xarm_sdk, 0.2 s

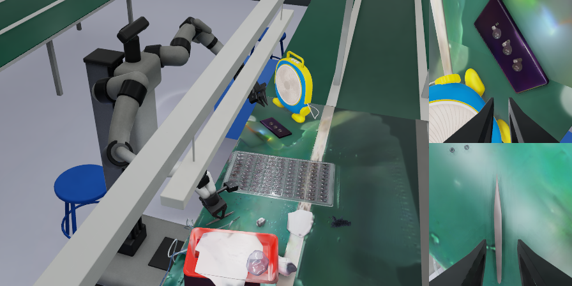R 395 -184 33, 22 26 -94, 78 -63 1, 33. L 383 549 123, 55 9 -83, -82 -13 -56, 15. Camera 825 -1459 1285, -27 78 -56, 94 33 0
right.set_servo_cartesian([395.5, -184.2, 33.5, 179.7, -20.0, 51.1])
right.set_gripper_position(313)
left.set_servo_cartesian([383.1, 549.1, 122.6, -146.1, 0.1, -81.2])
left.set_gripper_position(143)

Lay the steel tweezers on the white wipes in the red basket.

right.set_servo_cartesian([395.6, -184.3, 33.6, 179.6, -20.1, 51.1])
right.set_gripper_position(310)
left.set_servo_cartesian([383.8, 549.7, 124.6, -145.5, 0.3, -80.8])
left.set_gripper_position(154)
